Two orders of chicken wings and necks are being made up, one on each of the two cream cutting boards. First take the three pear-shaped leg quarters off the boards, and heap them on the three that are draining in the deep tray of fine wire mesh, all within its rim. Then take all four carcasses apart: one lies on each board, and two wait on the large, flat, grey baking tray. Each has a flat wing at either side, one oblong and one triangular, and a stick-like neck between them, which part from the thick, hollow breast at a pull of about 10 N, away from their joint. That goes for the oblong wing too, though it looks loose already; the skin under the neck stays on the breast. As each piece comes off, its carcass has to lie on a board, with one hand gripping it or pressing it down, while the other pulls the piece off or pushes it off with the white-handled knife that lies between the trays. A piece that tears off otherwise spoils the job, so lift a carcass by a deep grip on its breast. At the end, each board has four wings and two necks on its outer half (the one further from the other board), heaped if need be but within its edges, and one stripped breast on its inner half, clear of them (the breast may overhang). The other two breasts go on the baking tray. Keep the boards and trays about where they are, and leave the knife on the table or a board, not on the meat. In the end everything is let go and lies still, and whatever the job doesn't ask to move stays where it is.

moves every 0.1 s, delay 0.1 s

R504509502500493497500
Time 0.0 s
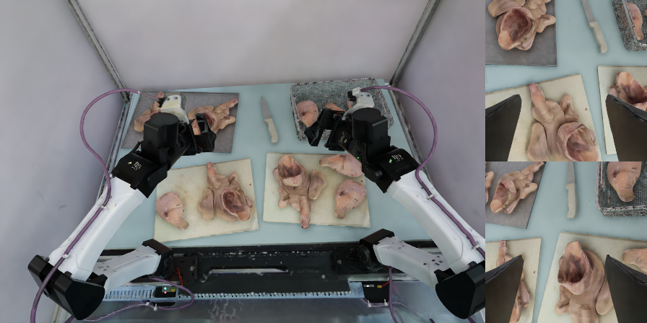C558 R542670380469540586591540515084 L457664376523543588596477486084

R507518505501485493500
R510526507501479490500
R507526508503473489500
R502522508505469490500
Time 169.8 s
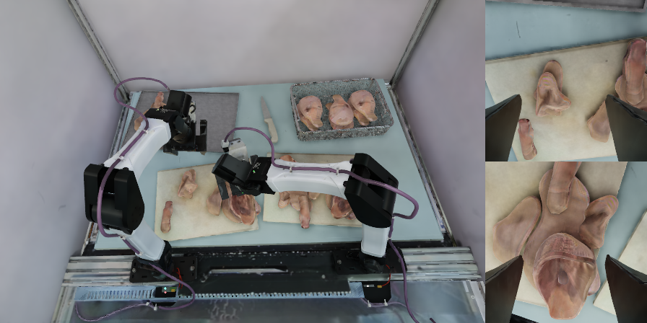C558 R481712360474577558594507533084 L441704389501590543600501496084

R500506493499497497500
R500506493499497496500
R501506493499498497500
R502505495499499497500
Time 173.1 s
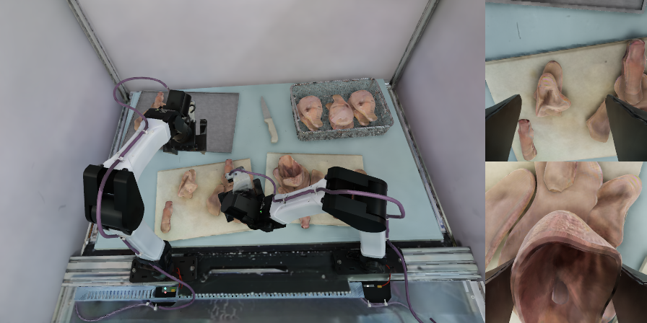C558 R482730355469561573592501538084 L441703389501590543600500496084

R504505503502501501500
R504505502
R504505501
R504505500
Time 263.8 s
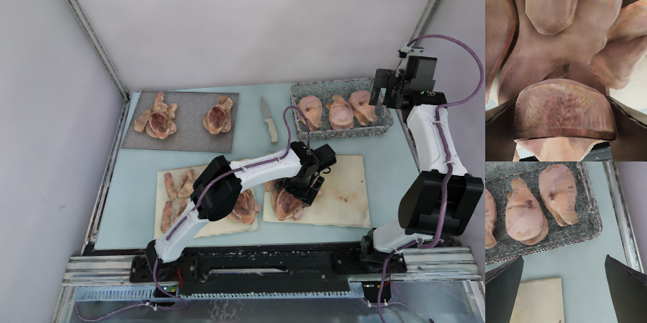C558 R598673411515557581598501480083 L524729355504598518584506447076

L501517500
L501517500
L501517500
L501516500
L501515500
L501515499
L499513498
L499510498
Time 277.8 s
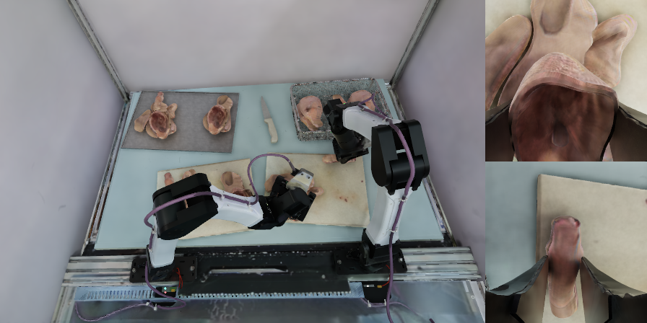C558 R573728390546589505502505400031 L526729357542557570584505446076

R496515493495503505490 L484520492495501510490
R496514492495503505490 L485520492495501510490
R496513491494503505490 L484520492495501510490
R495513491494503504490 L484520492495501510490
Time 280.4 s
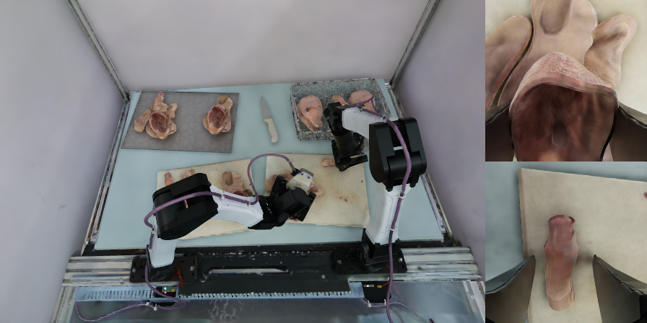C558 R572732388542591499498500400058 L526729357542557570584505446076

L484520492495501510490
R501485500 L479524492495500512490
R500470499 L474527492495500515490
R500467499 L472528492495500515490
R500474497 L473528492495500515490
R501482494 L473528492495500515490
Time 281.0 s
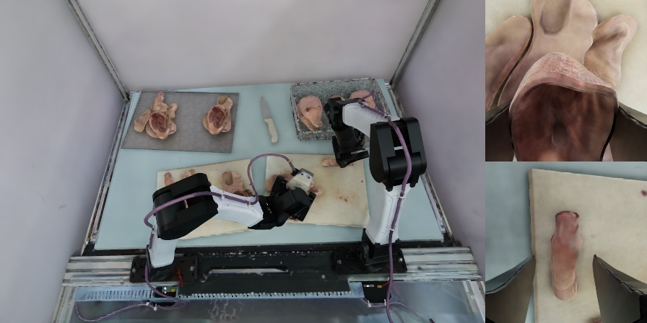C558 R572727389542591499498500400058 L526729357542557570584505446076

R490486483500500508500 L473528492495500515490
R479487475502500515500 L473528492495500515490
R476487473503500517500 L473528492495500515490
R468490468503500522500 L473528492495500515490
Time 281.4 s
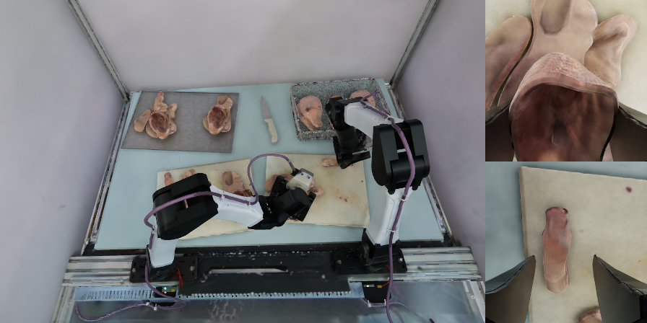C558 R571724383537593497497498400058 L526729357542557570584505446076

R462493470503500525500 L473528492495500515490
R464497474502500523500 L473528492495500515490
R460496473503500525525 L473528492495500515490
R457495474504500527525 L473528492495500515490
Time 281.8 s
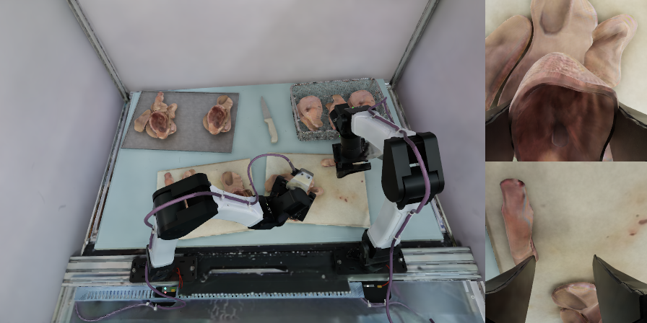C558 R564723375522598497497498400065 L526729357542557570584505446076

R461496476503500525518 L473528492495500515490
R459494475504501526500 L473528492495500515490
R456493475504501528500 L473528492495500515490
R460495476503500525500 L473528492495500515490
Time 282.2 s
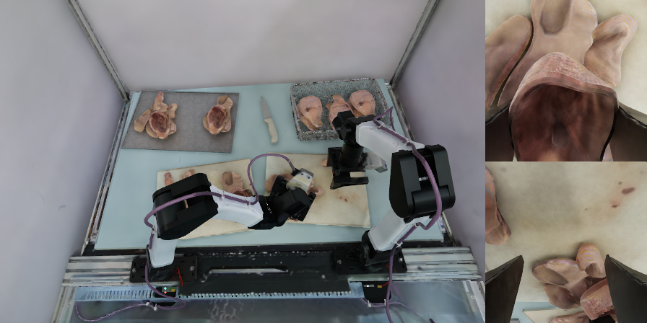C558 R556722366503600498496498400083 L526729357542557570584505446076

R462501478503500523500 L473528492495500515490
R465508483504500522500 L473528492495500515490
R470519486503500517500 L473528492495500515490
R474520492503501514500 L473528492495500515490
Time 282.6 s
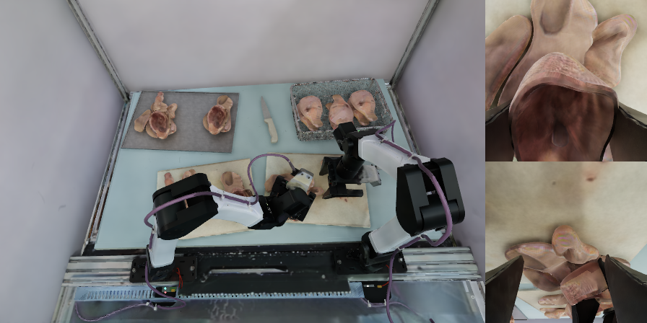C558 R550725359490599498496498400083 L526729357542557570584505446076

R478516501504501511500 L473528492495500515490
R482510504504501509500 L473528492495500515490
R481508502503500508500 L473528492495500515490
R479505499502500507500 L473528492495500515490
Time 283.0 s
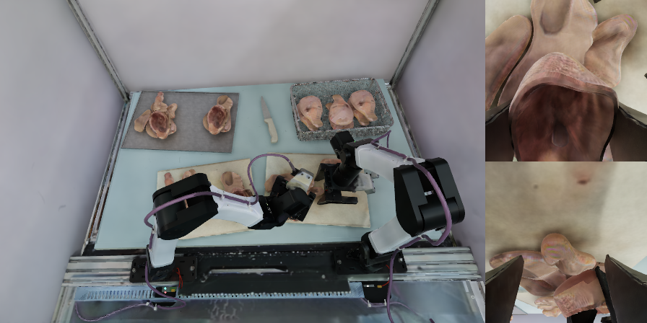C558 R547729359486599500496500400083 L526729357542557570584505446076

R478505497501500507500 L473528492495500515490
R479505496500500507500 L473528492495500515490
R481505496499501506500 L473528492495500515490
R482505495499500506500 L473528492495500515490
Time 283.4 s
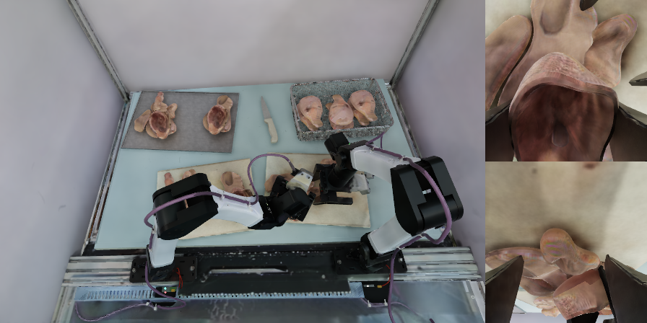C558 R543731359485599502496501400083 L526729357542557570584505446076

R481504495499500506500 L473528492495500515490
R485503495499500506500 L473528492495500515490
R488502495499501506500 L473528492495500515490
R490502496499501506500 L473528492495500515490
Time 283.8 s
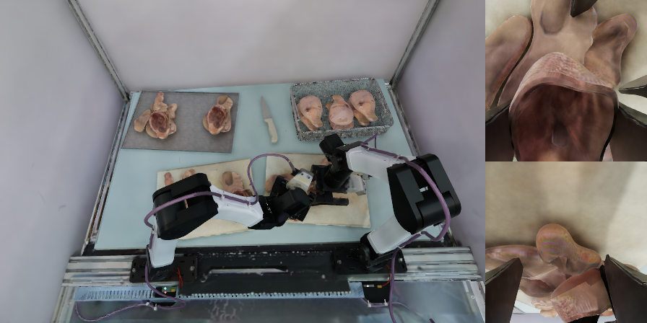C558 R541731359485599501496501400083 L526729357542557570584505446076

R491501495499500506500 L473528492495500515490
R491501495499500506500 L473528492495500515490
R491502494499499506500 L473528492495500515490
R492501495499499505500 L473528492495500515490
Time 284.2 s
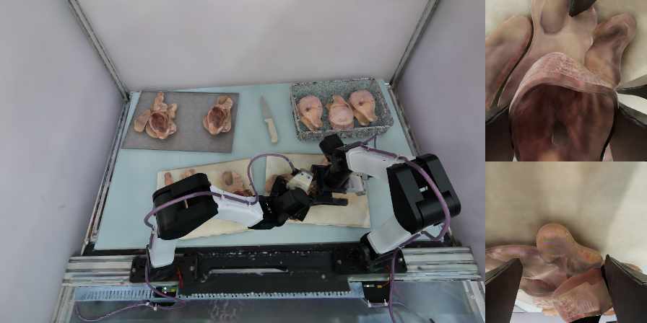C558 R540732358483599501495500400083 L526729357542557570584505446076

R493500497500499504500 L473528492495500515490
R495498500 L473528492495500515490
R498499500 L473528492495500515490
L473528492495500515490
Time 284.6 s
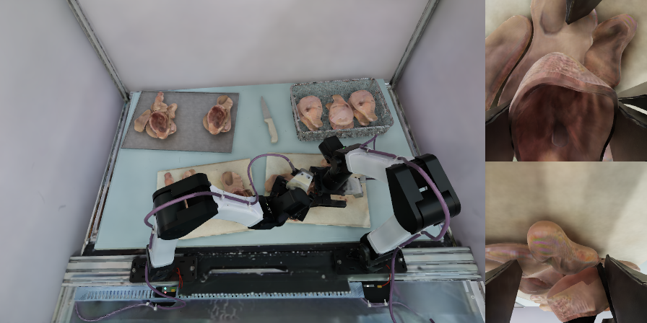C558 R538732357480598500496500400083 L526729357542557570584505446076

L473528492495500515490
L473528492495500515490
L473528492495500515490
L473528492495500515490
R501499501500500499460 L472528492495500515490
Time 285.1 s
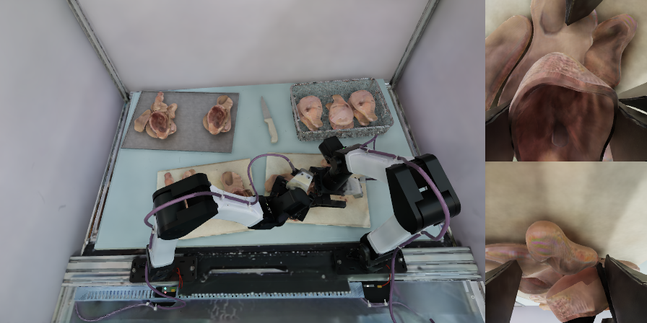C558 R538732357479598500496500400083 L526729357542557570584505446076

R501499501500500499460 L473528492495500515490
R501499501500500500466 L473528492495500515490
R501499502501501500481 L473528491495500515490
R500499503501500500481 L473528492495500515490
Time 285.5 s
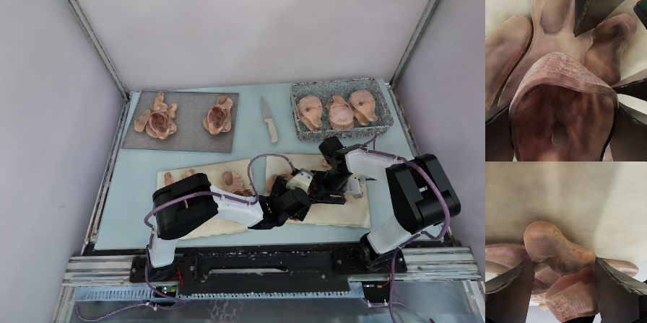C558 R538732357479598500496499400057 L526729357542557570584505446076

R500499502501500500481 L473528492495500515490
R517498509503504492490 L470530491495500517490
R533497516506507484490 L467532491495500518490
R551494523509510475490 L461535491495499521490
R570493530511513467490 L455538490494499524490
R599491536515519454490 L451540490494498525490
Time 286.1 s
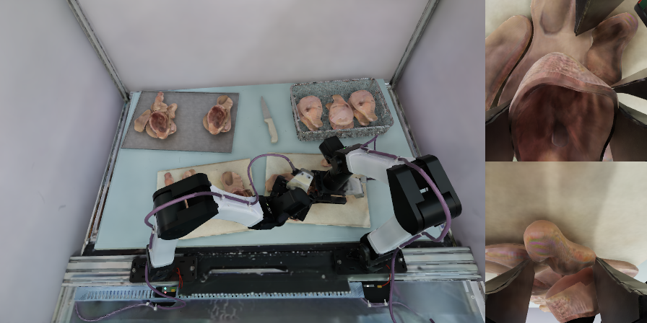C558 R541732358483599501495501400057 L527729357543557570584505445076

R620490540517522445490 L446542490494498527490
R580490520509514462490 L464530491495499518490
R535489505502505481490 L483519492495500510490
R510490500499500492490 L482520492495500510490
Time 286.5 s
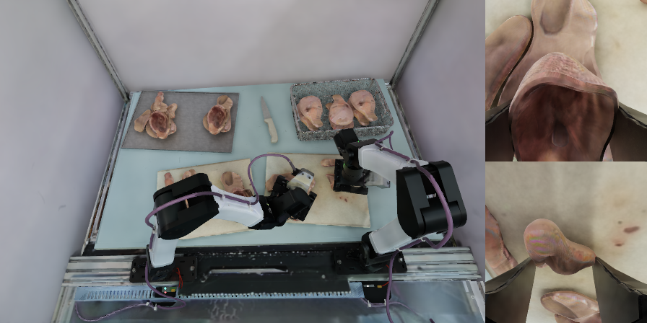C558 R565730368521597515481519404057 L527729357543557570584505445076

R503491500499500497490 L481521492495500511490
R503492502501500497490 L481521492495500511490
R503493503501500497490 L481521492495500511490
R503493503501500497490 L481521492495500511490
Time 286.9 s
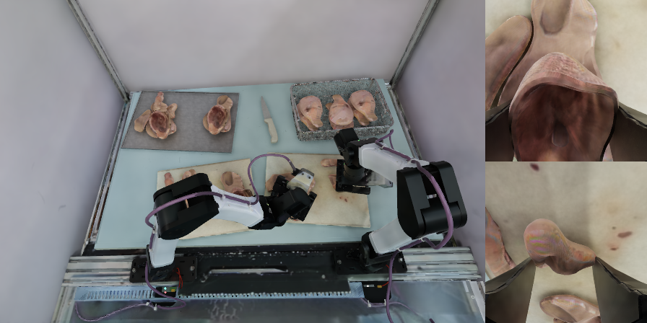C558 R566729367523596513482518403057 L527729357543557570584505445076

R503494503501500497490 L481521492495500511490
R503495504501500497490 L481521492495500511490
R502496503 L481521492495500511490
R501498502 L481521492495500511490
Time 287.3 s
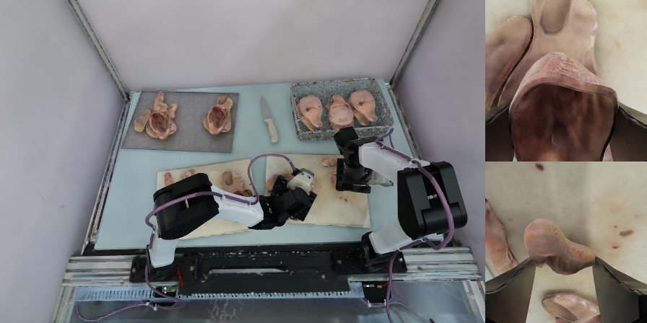C558 R567728367525596514482518403057 L527729357543557570584505445076

L481521492495500511490
L481521492495500511490
L481521492495500511490
L481521492495500511490
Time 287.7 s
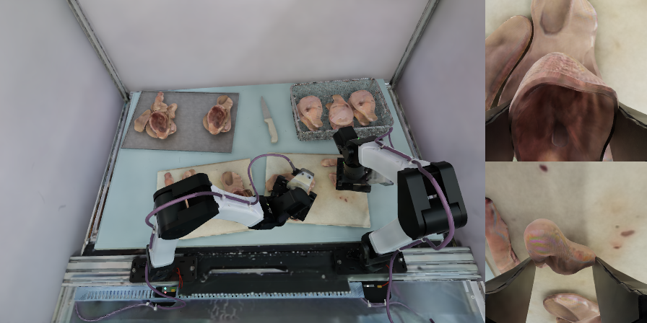C558 R567728368526596514482519403057 L527729357543557570584505445076

L481521492495500511490
R497499489498496507490 L481521492495500511490
R494498479496492514490 L481521492495500511490
R490498468493489520490 L481521492495500511490
R487502458490486523490 L481521492495500511490
R483506452487483525490 L481521492495500511490
R480507452487482526490 L481521492495500511490
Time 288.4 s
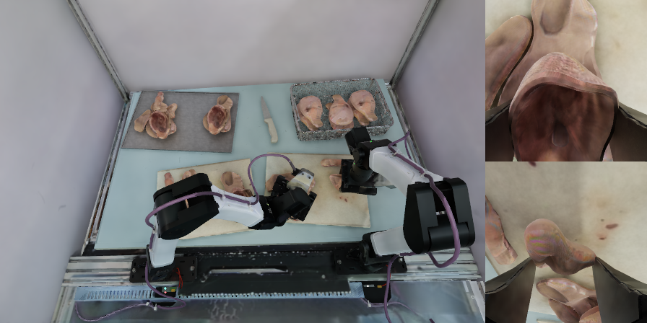C558 R567725363512598515486516402057 L527729357543557570584505445076

R482505462489485522490 L481521492495500511490
R481506466491485522490 L481521492495500511490
R481508469491485522490 L481521492495500511490
R483509472492487521490 L481521492495500511490
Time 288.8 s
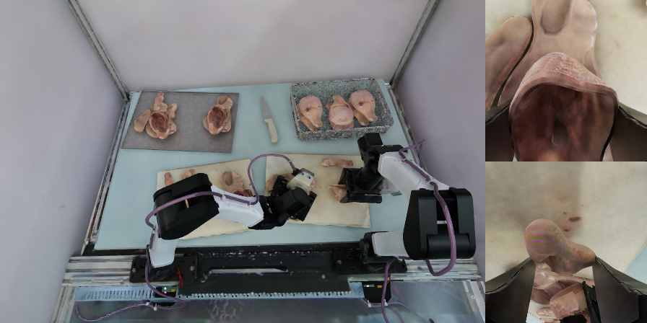C558 R564725353493600506496506400057 L527729357543557570584505445076

R485512476493490516490 L481521492495500511490
R486514481495493512490 L481521492495500511490
R487515483496495510490 L481521492495500511490
R489515488497497508490 L481521492495500511490
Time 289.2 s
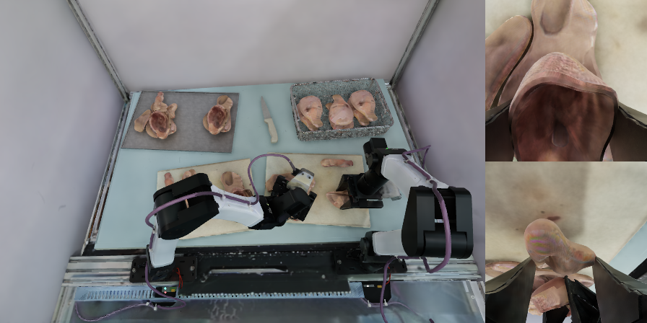C558 R563727349486599501502502400057 L527729357543557570584505445076

R490514492498498508490 L481521492495500511490
R491514493499498507490 L481521492495500511490
R491514493499498507490 L481521492495500511490
R491511493499498507490 L481521492495500511490
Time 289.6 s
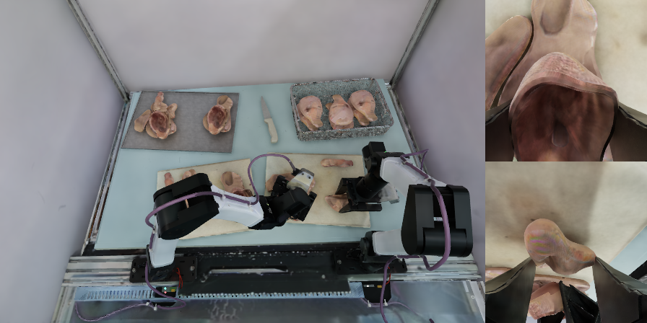C558 R563730348485599501503501400057 L527729357543557570584505445076

R491509494499498507490 L481521492495500511490
R491507494498499507490 L481521492495500511490
R491506493498499507490 L481521492495500511490
R491506493498499507490 L481521492495500511490
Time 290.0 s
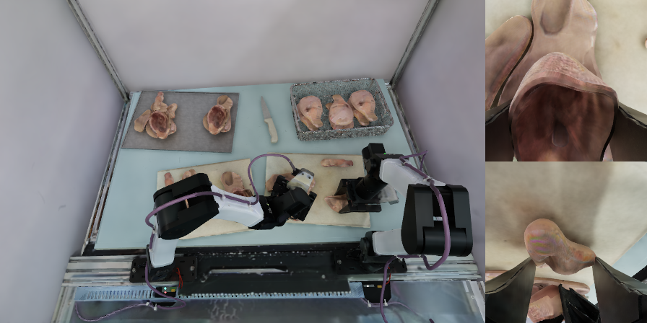C558 R563731348485599501503502400057 L527729357543557570584505445076

R491506492498499507490 L481521492495500511490
R492505493498499506527 L481521492495500511490
R495502497499499505527 L481521492495500511490
R497500500500499503524 L481521492495500511490
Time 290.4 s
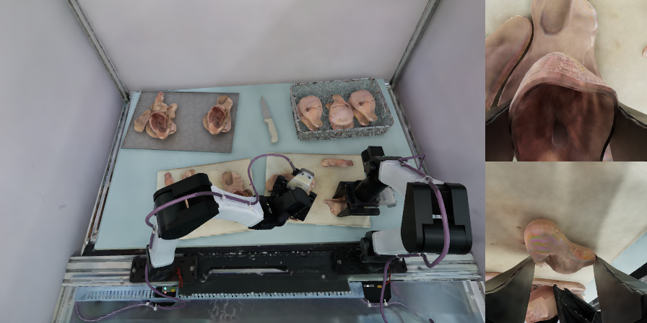C558 R561732346480598499504500400082 L527729357543557570584505445076

L481521492495500511490
L481521492495500511490
L481521492495500511490
L481521492495500511490
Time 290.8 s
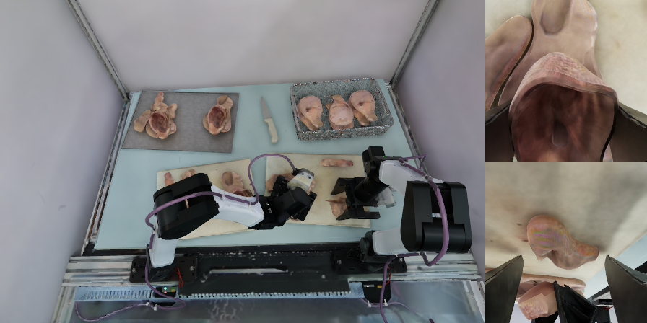C558 R560732346478598499505501400083 L527729357543557570584505445076

L481521492495500511490
L481521492495500511490
L481521492495500511490
L481521492495500511490
L481521492495500511490
L481521492495500511490
L481521492495500511490
L481521492495500511490
R500485500 L488516490495502507490
R500470500 L496512489495503504490
R500463501 L499510488495503502490
R500469503 L498510489495503503490
R500482498 L498510490495503503490
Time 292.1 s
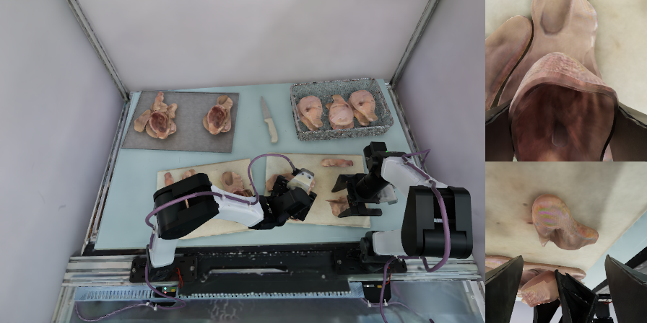C558 R560724348478598501505502400083 L527729357543557570584505445076

R491490506498498498500 L497510491495502503490
R483489520498496497500 L497510490495502503490
R477486533500496496500 L498510489495503503490
R475486540501497495500 L498510490495503503490
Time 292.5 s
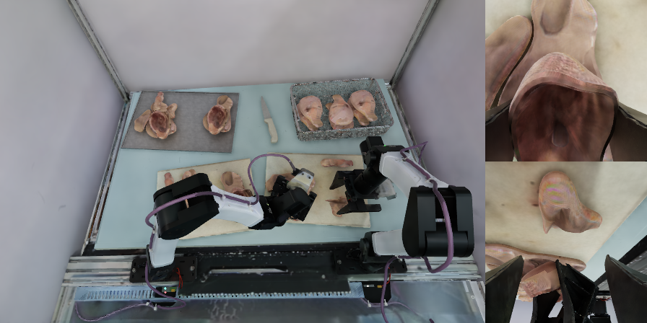C558 R557723349480598497510499400083 L527729357543557570584505445076

R476486540501499495500 L497510490495503503490
R477487538500499494500 L498510490495503503490
R476487538499499494500 L498510489495503503490
R476487536499499494500 L498510489495503503490
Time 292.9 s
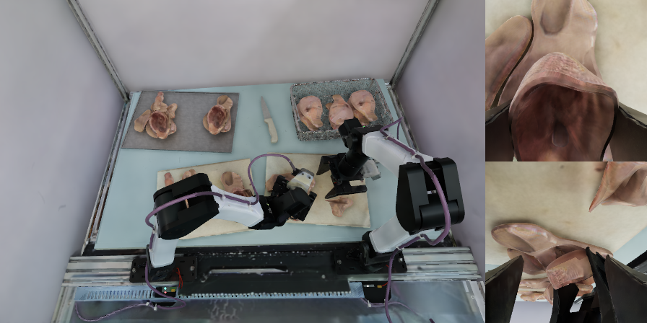C558 R549720361483599497516499401083 L527729357543557570584505445076

R477487534499499494500 L498510490495503503490
R476488532499499494500 L497510490495502503490
R474488531498498493500 L497510490495503503490
R474489529498498493500 L498510489495503503490
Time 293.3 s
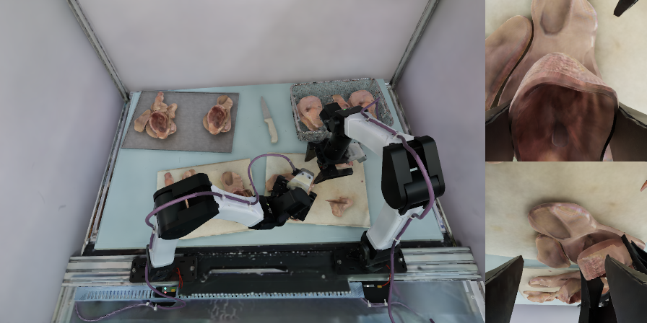C558 R539717374488599496520498402083 L527729357543557570584505445076

R468494518498497492493 L497510490495503503490
R465500505497497492493 L498510489495503503490
R464502496497497492494 L498510490495503503490
R464508489497497492500 L498510489495503503490
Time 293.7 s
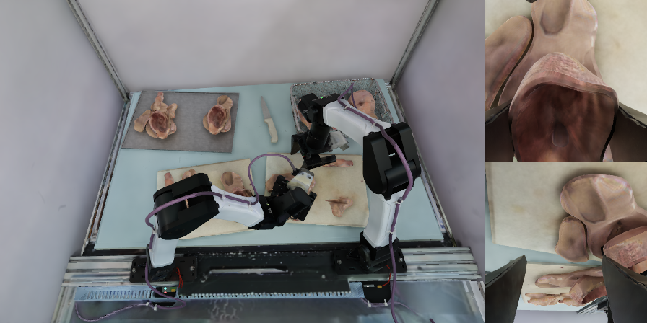C558 R528717379494600494527495404077 L527729357543557570584505445076

R468511487498498493500 L498510490495503503490
R471512486499499493500 L498510490495503503490
R480508491500500495500 L498510490495503503490
R487510497501502496500 L498510489495503503490
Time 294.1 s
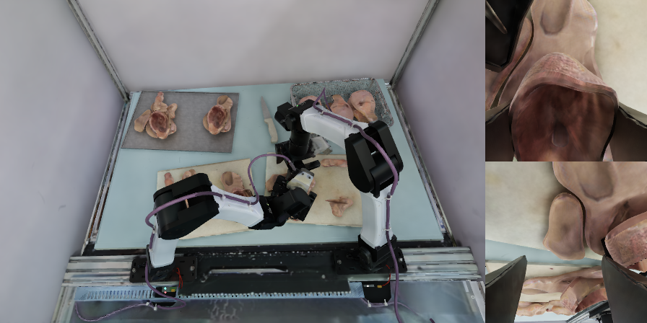C558 R519721374500600490532491406076 L527729357543557570584505445076

R492512502502503498500 L498510489495503503490
R493514503503503498500 L498510489495503503490
R496513504503502499500 L498510490495502503490
R497513501 L497510490495502503490
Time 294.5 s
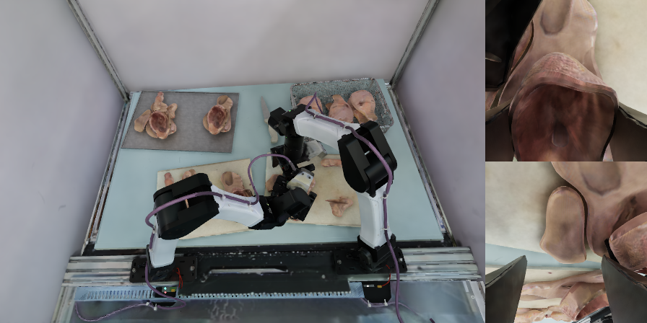C558 R516725373501600490531490405076 L527729357543557570584505445076

R498512502 L497510490495502503490
R498513502 L497510490495503503490
R498513501 L497510490495503503490
R499513501 L497510490495503503490
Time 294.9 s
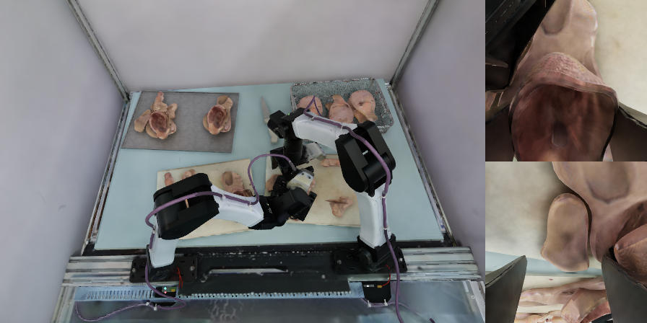C558 R516728373501600491531491405076 L527729357543557570584505445076

R499512501 L498510490495503503490
R498511501 L498510489495503503490
R498508501 L498510489495503503490
R499505500 L498510489495503503490
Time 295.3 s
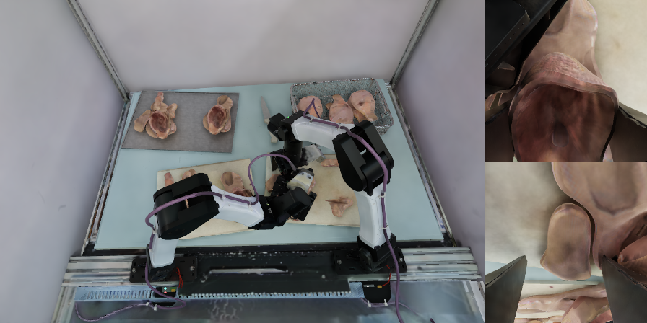C558 R516731373501600491531491405076 L527729357543557570584505445076

R499503500 L497510490495503503490
R499503500 L497510490495502503490
R499502500 L498510490495503503490
R499502499 L498510489495503503490
R500502499 L497510490495503503490
